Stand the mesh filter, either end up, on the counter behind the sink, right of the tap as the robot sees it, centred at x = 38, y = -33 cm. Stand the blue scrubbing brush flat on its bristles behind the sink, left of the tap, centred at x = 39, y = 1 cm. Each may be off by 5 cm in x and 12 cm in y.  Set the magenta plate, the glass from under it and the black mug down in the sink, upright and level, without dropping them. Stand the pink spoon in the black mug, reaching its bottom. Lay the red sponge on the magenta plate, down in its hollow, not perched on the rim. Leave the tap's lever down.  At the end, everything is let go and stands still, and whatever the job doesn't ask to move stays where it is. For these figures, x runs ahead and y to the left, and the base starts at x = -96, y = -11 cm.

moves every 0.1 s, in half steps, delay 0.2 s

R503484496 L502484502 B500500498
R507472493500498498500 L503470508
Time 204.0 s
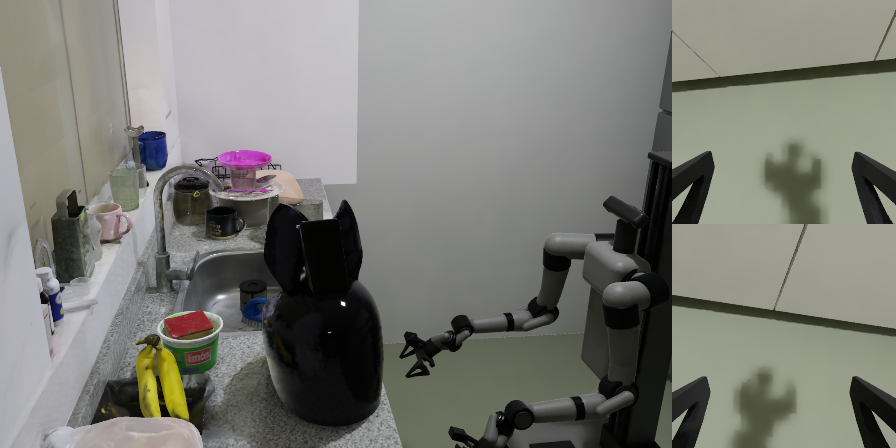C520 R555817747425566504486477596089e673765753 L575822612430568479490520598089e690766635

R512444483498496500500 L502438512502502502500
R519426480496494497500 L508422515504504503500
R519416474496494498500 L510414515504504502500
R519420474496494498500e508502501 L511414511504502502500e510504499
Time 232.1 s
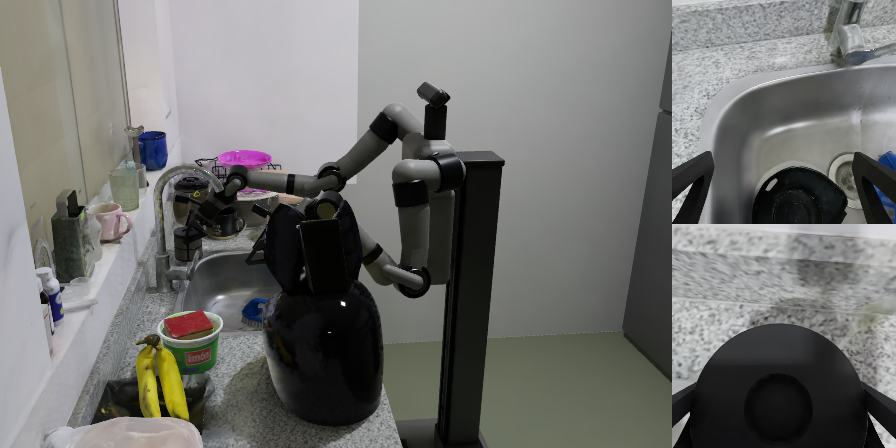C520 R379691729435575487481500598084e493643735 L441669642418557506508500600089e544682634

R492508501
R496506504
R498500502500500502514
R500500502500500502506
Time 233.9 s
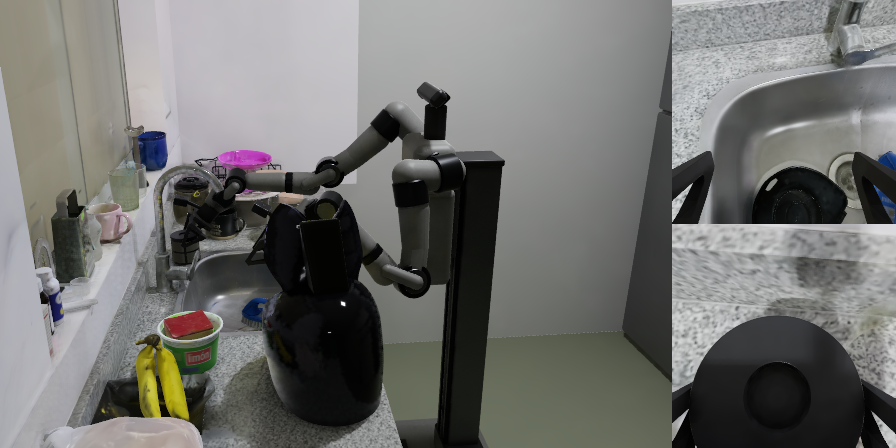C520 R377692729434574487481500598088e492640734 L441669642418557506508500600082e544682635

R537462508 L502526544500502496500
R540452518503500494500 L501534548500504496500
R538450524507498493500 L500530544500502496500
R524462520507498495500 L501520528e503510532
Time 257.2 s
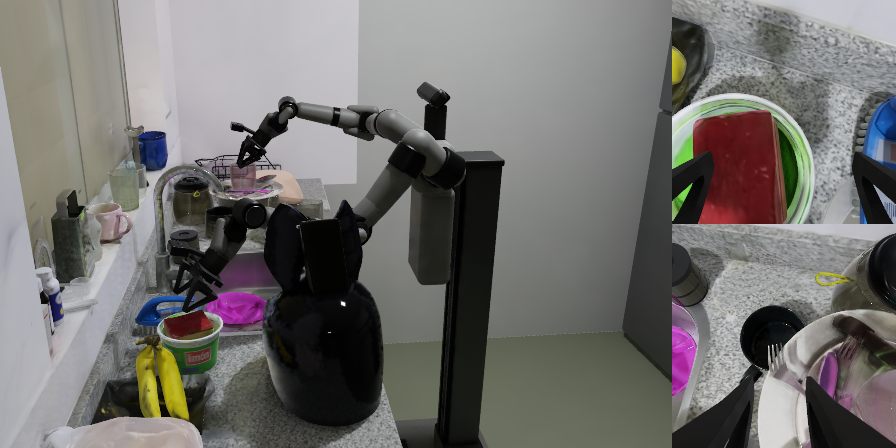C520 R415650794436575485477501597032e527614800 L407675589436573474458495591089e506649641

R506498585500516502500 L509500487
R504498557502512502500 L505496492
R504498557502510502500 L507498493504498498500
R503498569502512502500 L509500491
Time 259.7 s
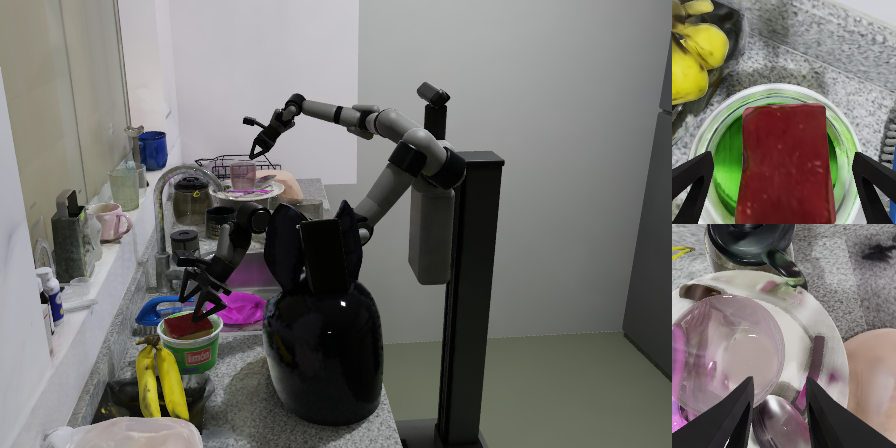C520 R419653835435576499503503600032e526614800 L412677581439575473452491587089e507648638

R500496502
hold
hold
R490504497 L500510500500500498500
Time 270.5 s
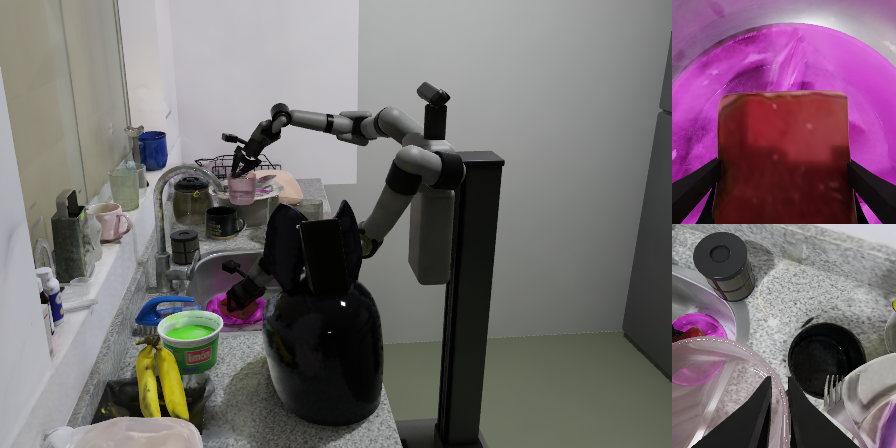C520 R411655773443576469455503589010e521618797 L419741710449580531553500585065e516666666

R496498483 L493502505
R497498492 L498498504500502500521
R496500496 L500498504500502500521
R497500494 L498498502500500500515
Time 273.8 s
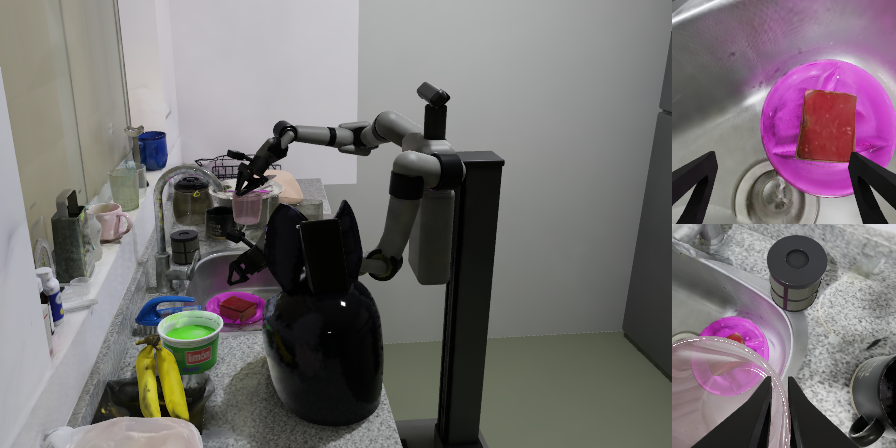C520 R419664746444573460444503583010e521628796 L424706690439574527541501591085e528677650

R523524426496490500490 L511466453500492502500
R517518447496492498490 L507482471500494500500
R517516453498494500490e495530489 L511486471500494500500
R519518448500494502490e495536485 L516478463500492500500
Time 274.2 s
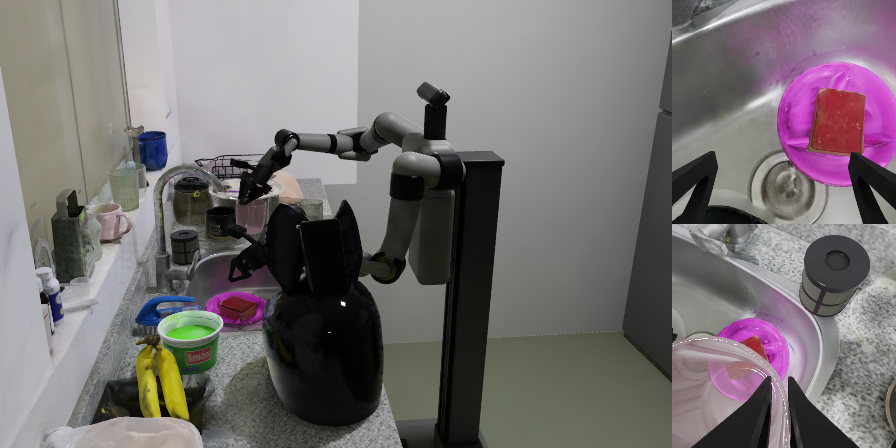C520 R422667737445572457441503581010e521632795 L426701685437573526538501592085e530678648

R527530430498492500490 L513468453500490502500
R520524458 L507482471500494502500
R522524462500496498490 L509488469500494500500
R524526456502496500490 L512482459500492500500
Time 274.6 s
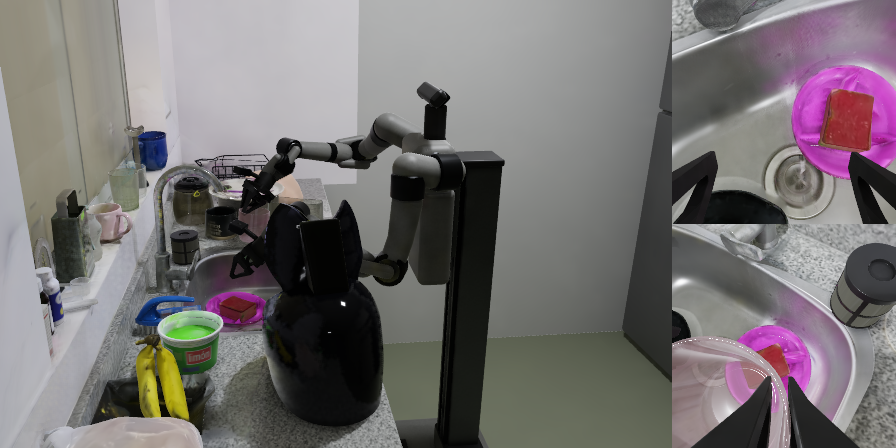C520 R426671724446570453437504578010e520639792 L427694678434572523534500594085e532679646

R534538441500494498490 L511472451500490504500e511498473
R538544441500494496490 L510474455500492504500e511498473
R537546451502494496490 L509478447498492504500
R537542453502494498490e507550475 L509476447500492504500
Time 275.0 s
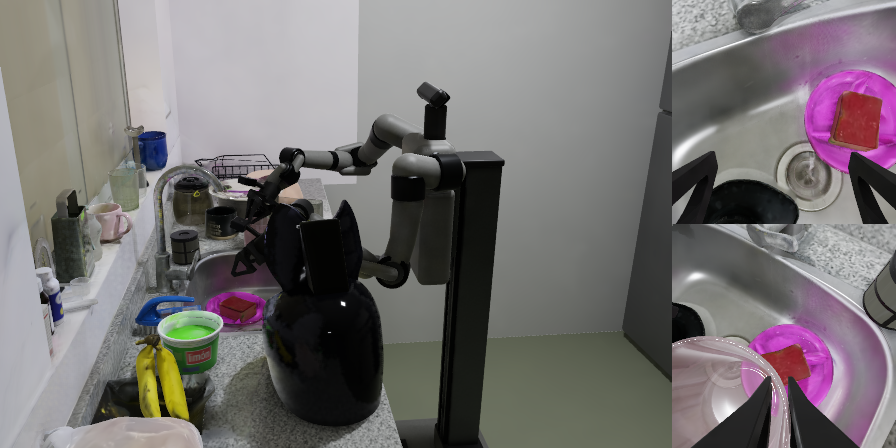C520 R431678716447571453435503576010e520645789 L429690670432571520529500596085e534679643

R541546454502496496490e511558473 L513482453502492502500
R545550454503498494490 L511486453502492500500
R546554458503496494490 L510484455502494502500
R529532473 L507492473
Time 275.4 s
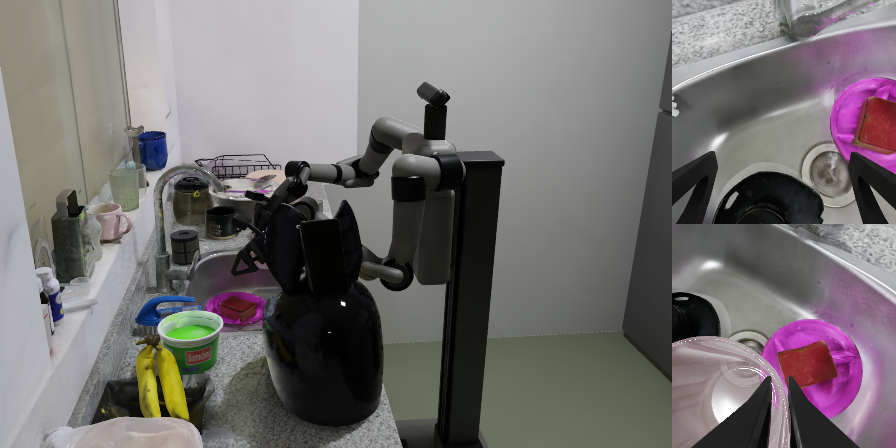C520 R437685708448571452434502575010e521652785 L430685660429568515522502597085e535679640

R524534476502498496490e512540475 L509494471502496502500
R525542470504500498490e516552463 L508490457502494502500
R538554460503498494490 L507486446502492502500e513494469
R532566463503498492490 L507484448502494504500e513492467
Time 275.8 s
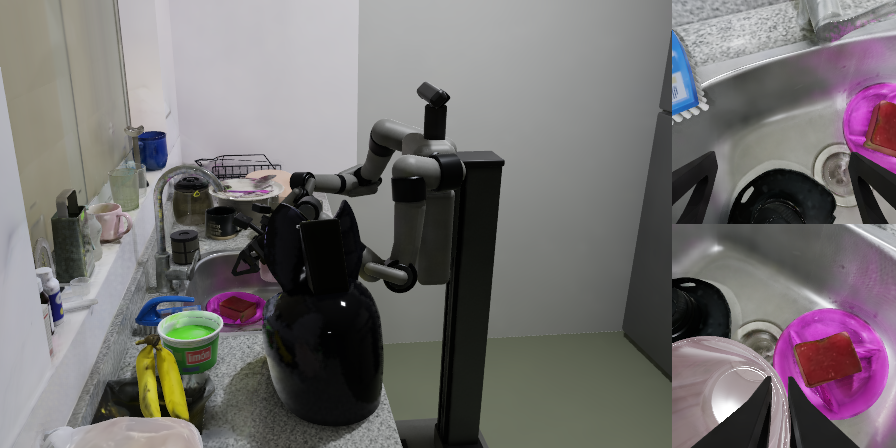C520 R442693702449573454434501575010e523660781 L431681650426566512517502599085e537679637

R513568473503500494490 L506482436497490506500
R502560484e518542462 L505480444499492506500
R498560482502502496490e518544458 L508488455502494504500
R496568478501500492490 L507486448502492504500
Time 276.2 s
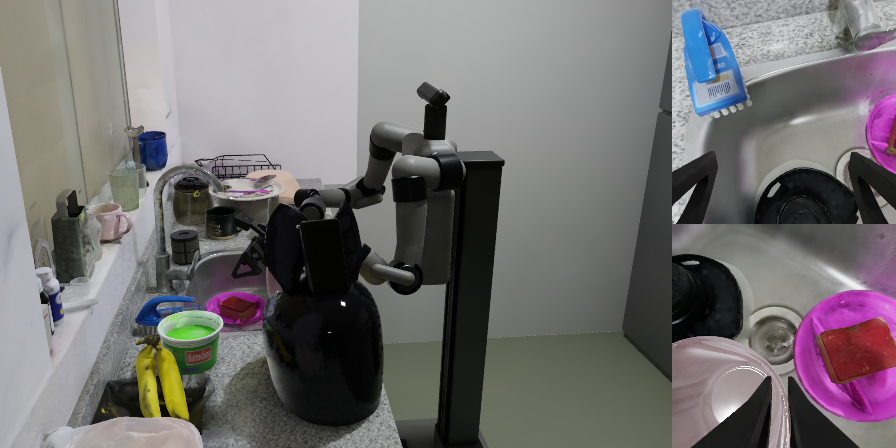C520 R446705697451575455433501575010e525666776 L433678641423564508512501599085e539679633

R498568480501500492490 L507486452502494504500
R491554487e507520471 L507482448502494504500e513488469
R489544485e509522469 L507482444502492504500e515488467
R499540486 L506486442498490504500
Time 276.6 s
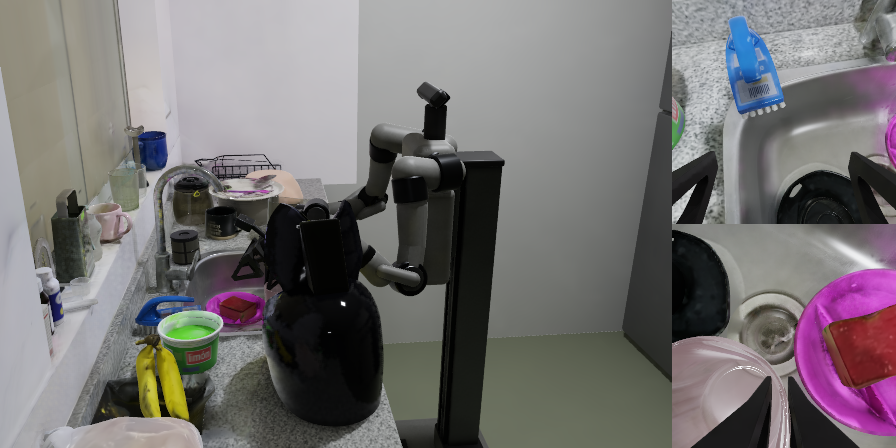C520 R444718695453577458435501576010e527672769 L434674631421561506507500600085e541678630

R505532492 L504490454500492504500
R505520492 L504490462500494502500
R505516490 L503494468500496502500
R507516491e510512483 L502496476
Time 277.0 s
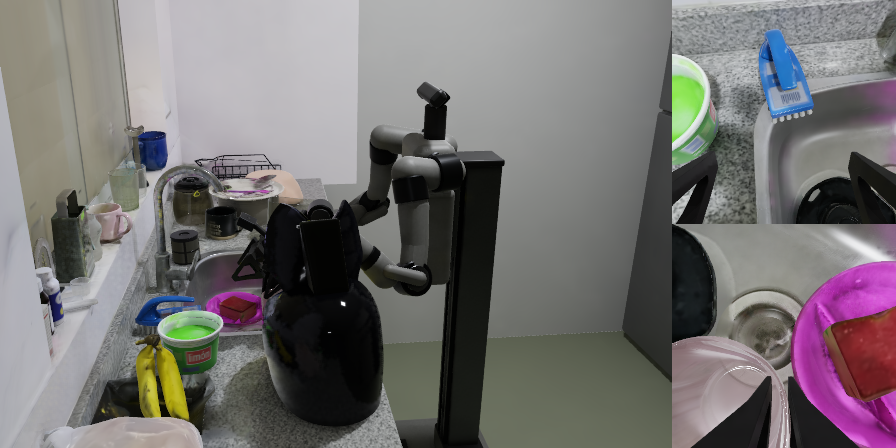C520 R442725695452577458436501577010e528675766 L435670619418557499500501600085e543677625

R507514491e510514483 L502496478502498500500
R507510491 L504500484
R509510493 L501500490502498500500e508492483
R507510495 L501498488e510490481
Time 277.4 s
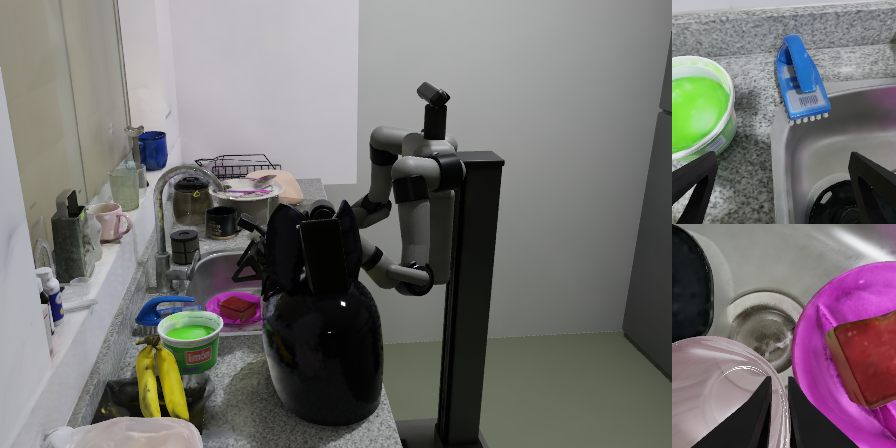C520 R442727694452576457435502576010e529676764 L435668615417556498499501600085e544676624

R507512495 L502498476498496500500
R507510495 L502496478500496502500
R507508493 L502498484
R507506493500498496518e505506490 L501502490
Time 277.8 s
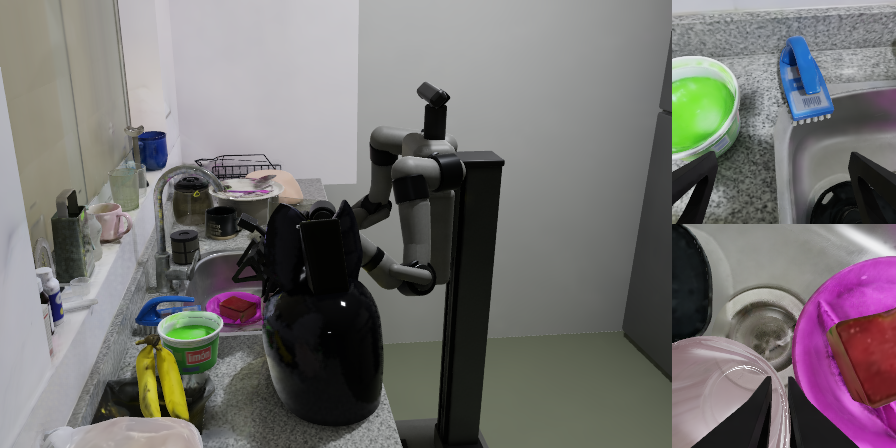C520 R442728694452577458435501576010e529676764 L436668613417556498498500600085e545675622

R507506493500498496518e505506490 L500504498
R509506495498500496515 L500504498
R510508499 L500504498
R510508497 L500504498
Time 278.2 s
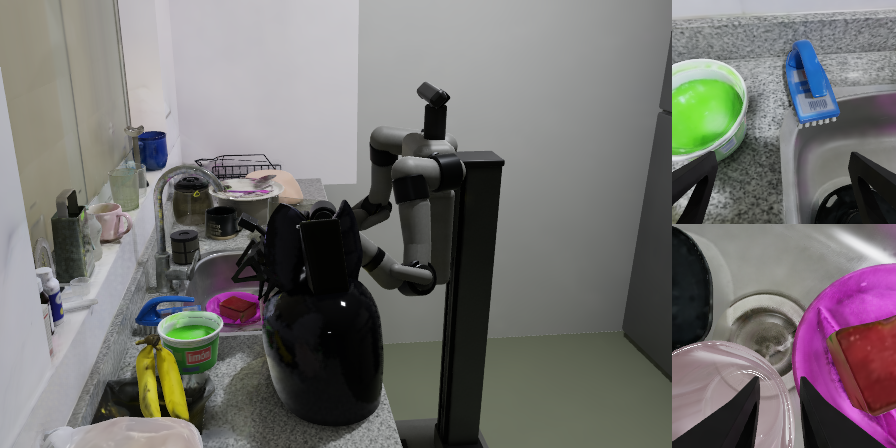C520 R441728693451576457435501576025e530677763 L436667612416555497497500600085e545675621

R510508497
R510508499
R508506501
R504502500
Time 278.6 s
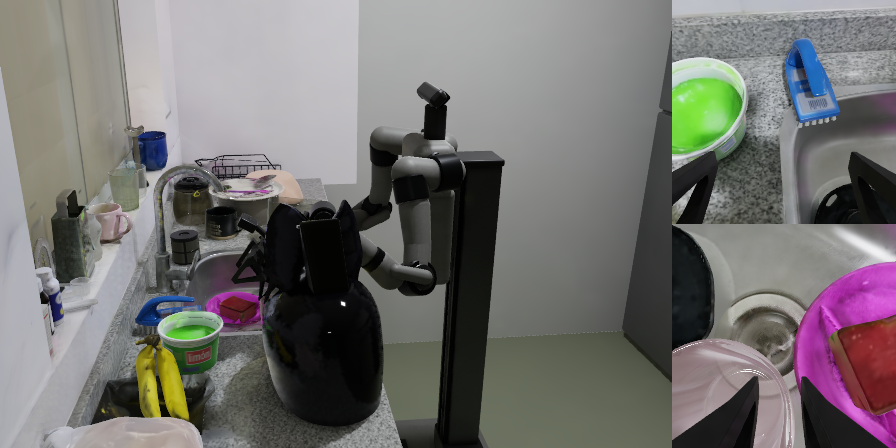C520 R442728693452576457435502576026e530677763 L436668612417555498497500600085e545675621

hold
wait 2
R500488500
R500476500
R498446500
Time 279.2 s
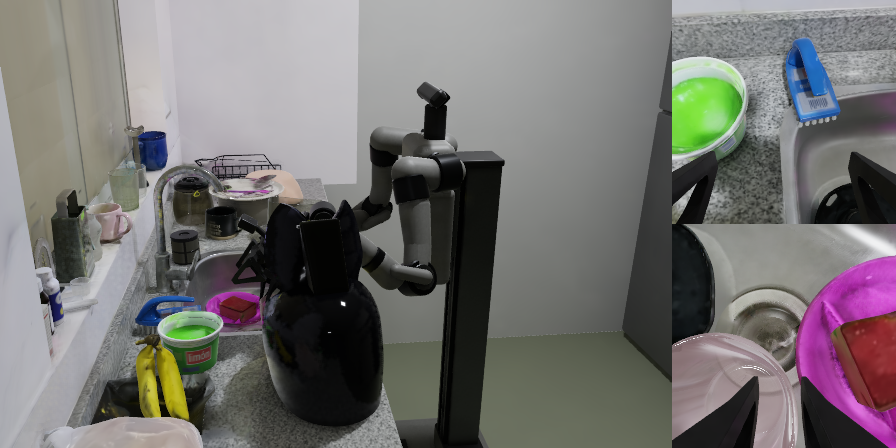C520 R443729693453577457435503576026e530677763 L436668612417555498497500600085e545675621

R498428502
R489408507499496506511
R487402515499494506511
R486394525497492506506e481476526
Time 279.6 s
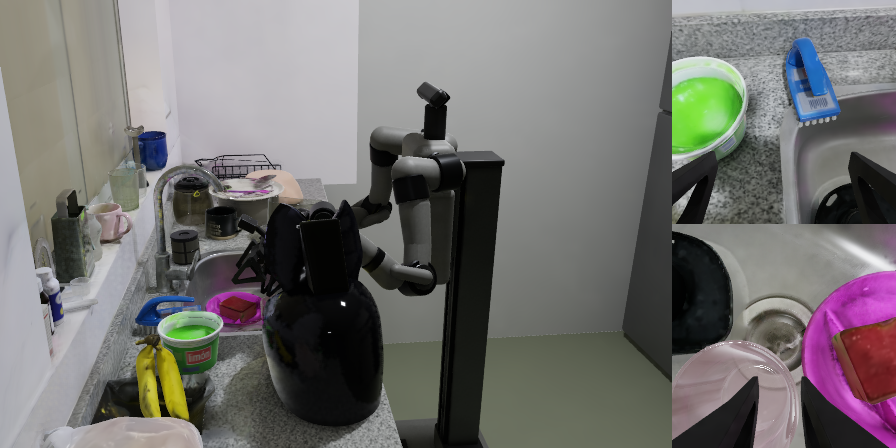C520 R444719693454577456434504575029e529676764 L436668612417555498497500600085e545675621

R486390523497490508500e479470530
R483398529497492506500
R478408536498496504500
R467422549500504504500
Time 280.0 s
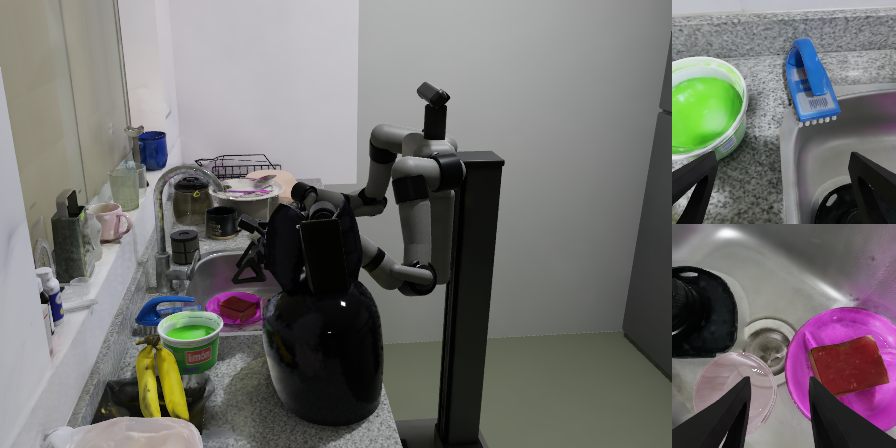C520 R440696698453574452430502571036e525671769 L436668612417555498497500600085e545675621

R463434553500508502500
R461456554502514498500e476466516
R459472554502516496500e477468514
R458484558504518498500
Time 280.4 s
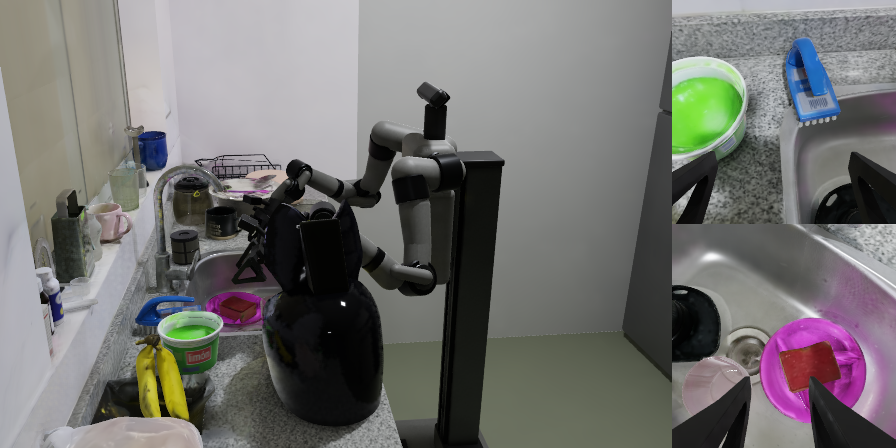C520 R434684707450574454433501574036e521667772 L436668612417555498497500600085e545675621

R458486560502520498500
R460488556502520496500
R454486560502522496500
R454484556502520496500
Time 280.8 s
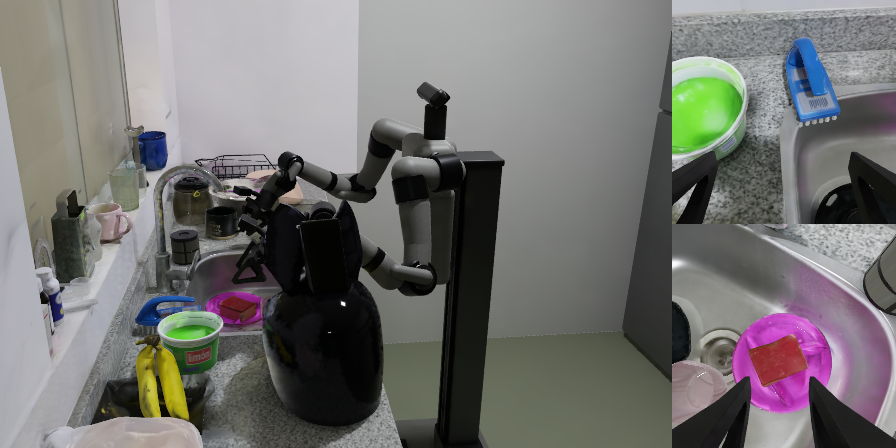C520 R426682719447576462443501582036e517663773 L436668612417555498497500600085e545675621

R454486558502522496500e476472500
R452486560502522498500
R452484562502522498500
R450482561502524500500
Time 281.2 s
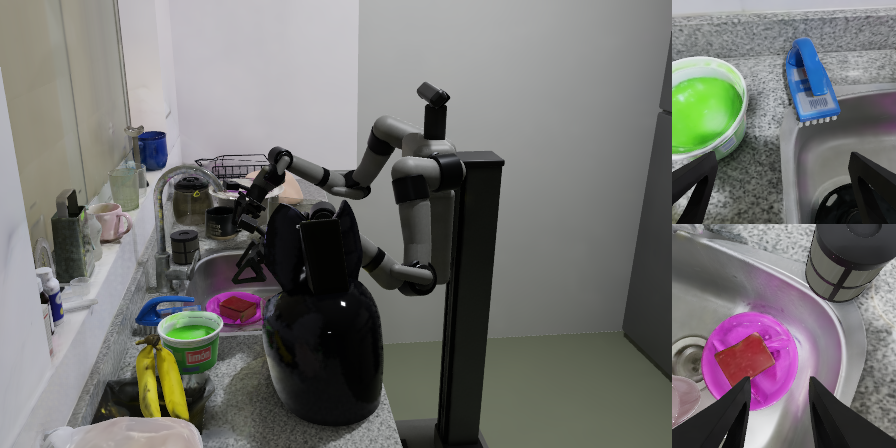C520 R417681732446579473457502590036e513659771 L436668612417555498497500600085e545675621

R457484552502522500500
R459488552502526500500
R456490560502530500500
R468492543500522500500
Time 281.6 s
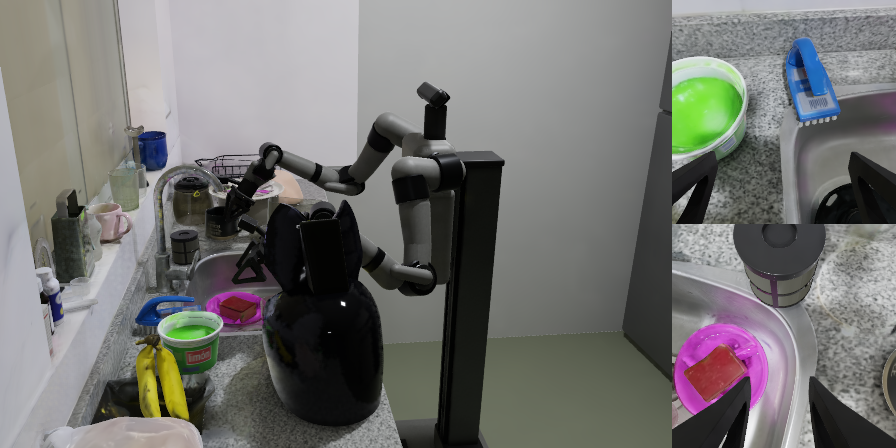C520 R409679742443580481470501595036e509656770 L436668612417555498497500600085e545675621

R470494541500524500500
R463494553500534500500
R462498559500538502500e472496441
R466496543500532504500e476496441
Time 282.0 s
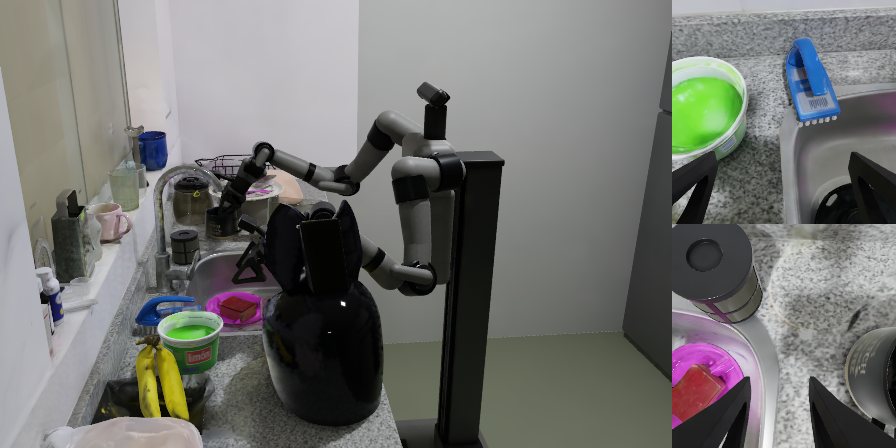C520 R402679753442581492488501599036e505654764 L436668612417555498497500600085e545675621

R476498516496520502500
R479496512498516502500
R479492526500518502500
R481492528502518502500
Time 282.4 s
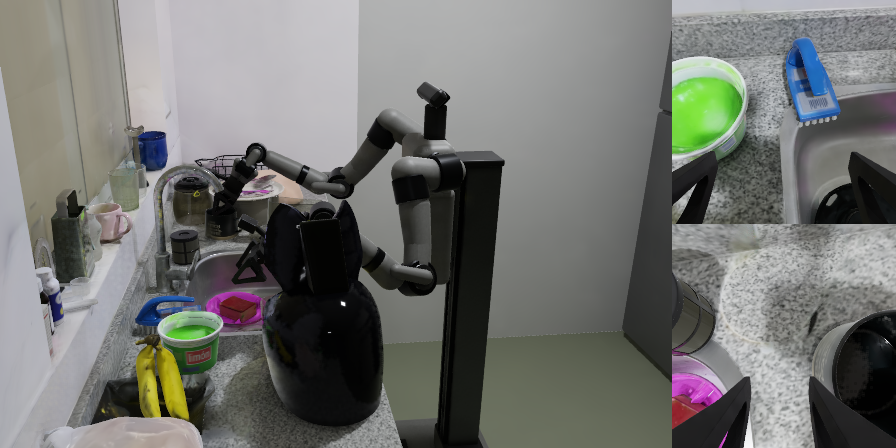C520 R397680761442581503508502600036e500653755 L436668612417555498497500600085e545675621

R484494521502514502500e487488465
R487494515500510502500e488490463
R490496499496506502500
R490496501498506502500
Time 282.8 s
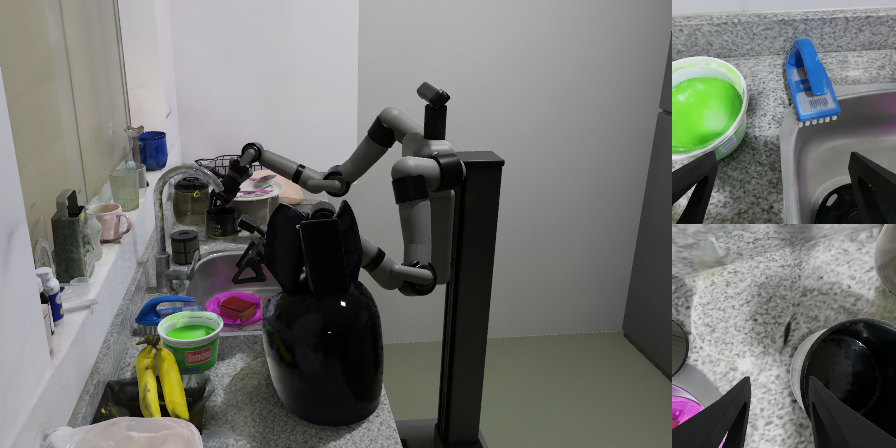C520 R394680767442581511520500598036e498650750 L436668612417555498497500600085e545675621

R491496511500508502500
R490494519502510502500
R491494513502508502500
R493492507e494490479
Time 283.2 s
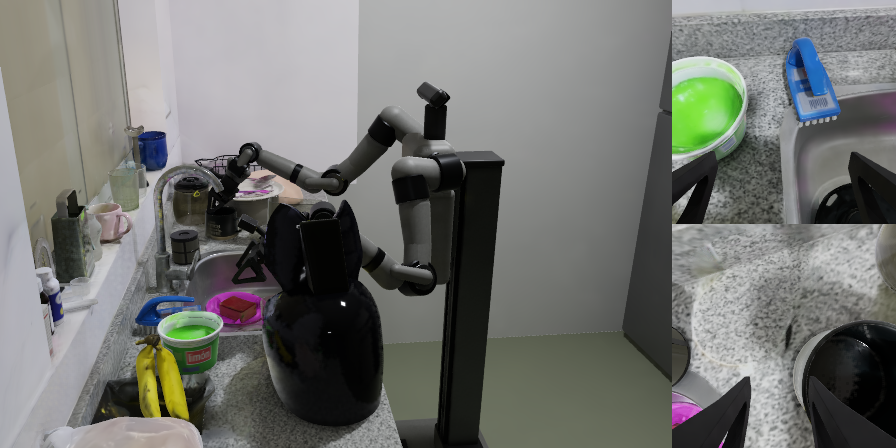C520 R393681768443581512524503597036e496648747 L436668612417555498497500600085e545675621

R496492504e496494482
R495494493
R494490495
R496492498
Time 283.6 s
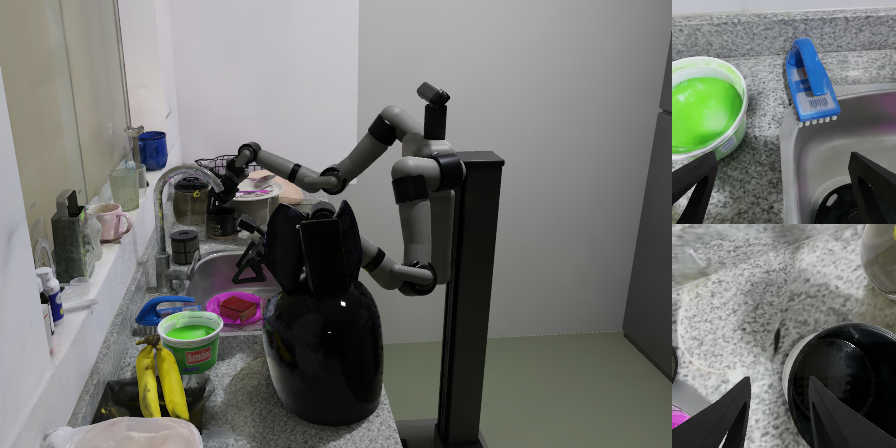C520 R393681770443581515527501596036e495647745 L436668612417555498497500600085e545675621

R498494502
R500496502
R500496504
R500496502
hold
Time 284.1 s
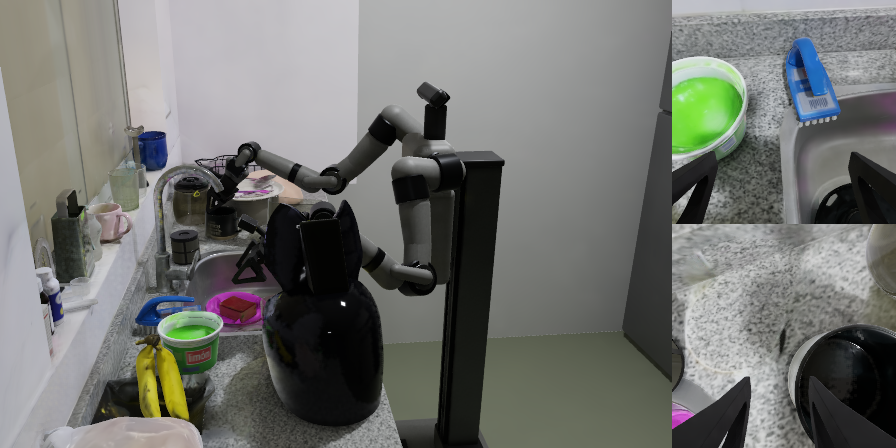C520 R392680769443581513526502596036e495647745 L436668612417555498497500600085e545675621

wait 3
R502514504500502496500
R503530508499504492500
R499540508499504494500
R493536507
R489532505
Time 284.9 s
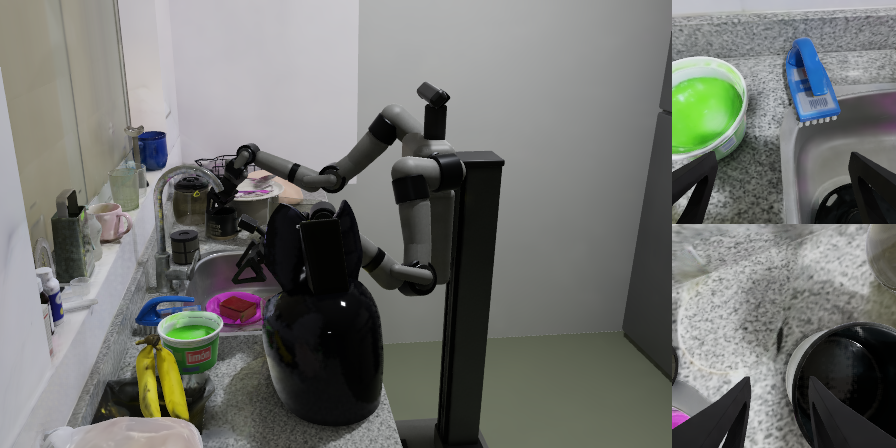C520 R392685770445582514528502596036e495645744 L436668612417555498497500600085e545675621

R489532505e491474491
R493522505e491474491
R492514495
R493504489
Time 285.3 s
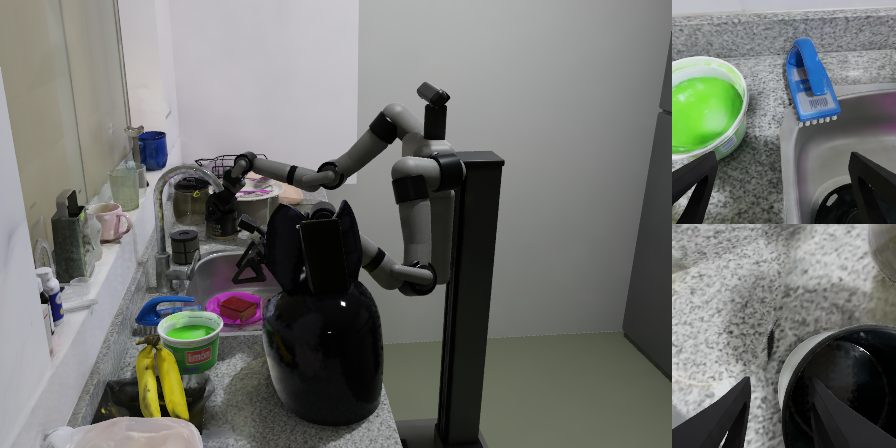C520 R391691773446582517530500595036e494643744 L436668612417555498497500600085e545675621

R499502494
R500500498498498500463
R500502498498498498463
R500502496498498498478
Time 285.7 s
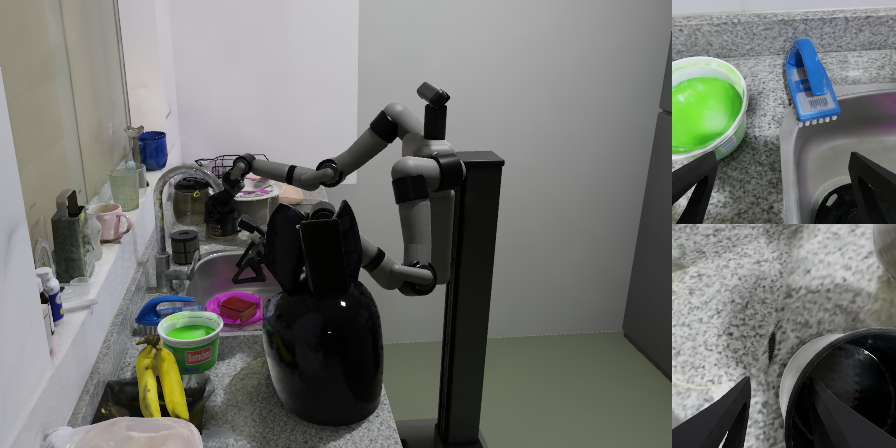C520 R390692772445582516529501596029e493641744 L436668612417555498497500600085e545675621

R500500496498498500491
R500502498498500500491
R500498500498500500491
hold
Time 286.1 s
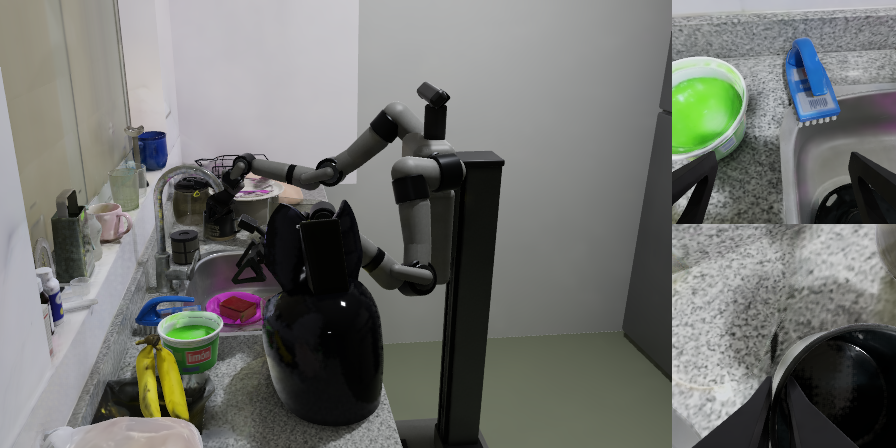C520 R390692771445582515529502596009e493641744 L436668612417555498497500600085e545675621

hold
R501496494
R501488488
R504478476500494500491
R508472463500488500491
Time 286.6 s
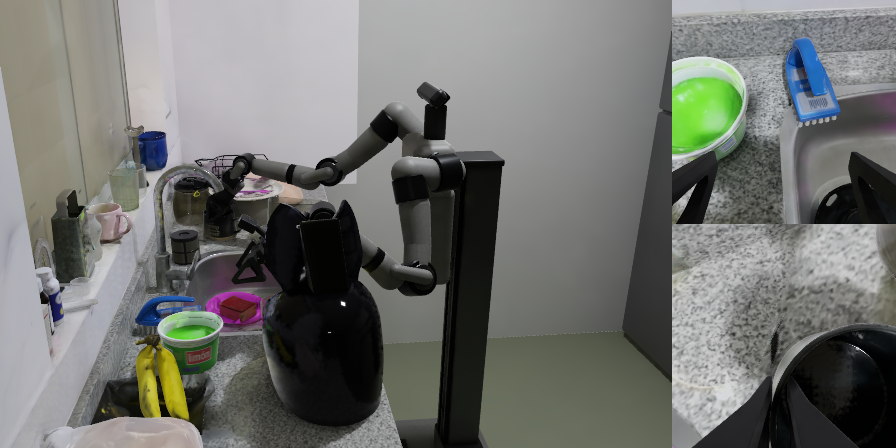C520 R390692771446583514529502596009e493642743 L436668612417555498497500600085e545675621

R511470449500478502491
R518474443500470504491e525556508
R527482444500466502491
R536486461502468500491
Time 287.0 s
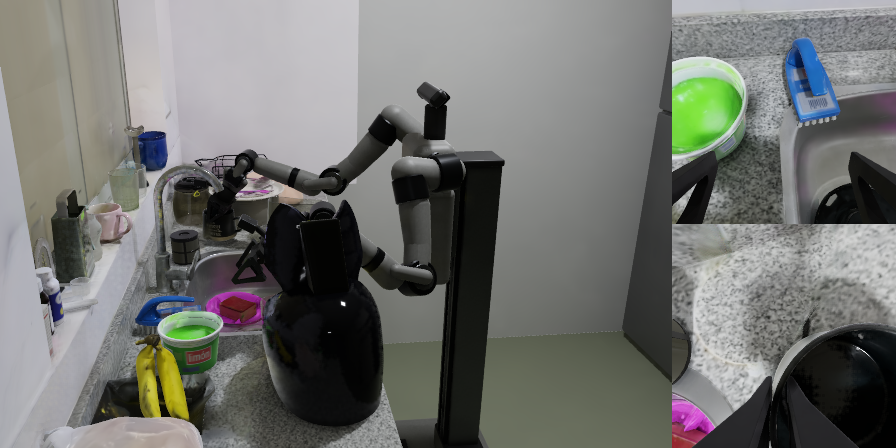C520 R392688761444583506516504599009e496649743 L436668612417555498497500600085e545675621

R540484464502468502491
R538480462500466502491
R538482460500466502491
R533482467502470502491
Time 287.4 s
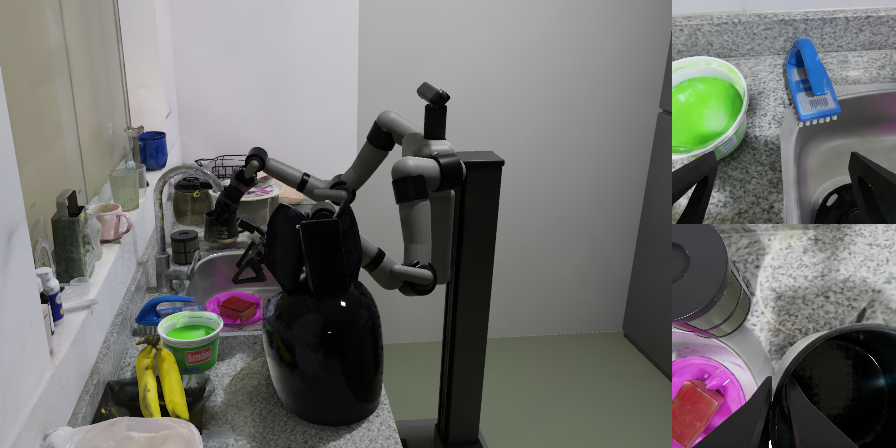C520 R399686749444583492491504599009e502658750 L436668612417555498497500600085e545675621

R522482480502480502491
R518484482500484502491
R516482481500484502491
R516484479500484502491
